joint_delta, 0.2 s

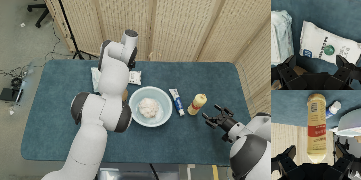R joints -5 6 -32 -151 98 114 -19, 464 -357 169, 75 56 -36, -60 80 0, 85. L joints -22 50 17 -73 -4 117 -71, 725 157 106, -5 18 -98, 29 -94 -19, 85. Camera 42 32 1122, 47 3 -88, 8 -100 1

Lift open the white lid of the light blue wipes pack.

R500500500500500500500501 L472519538529557447471500
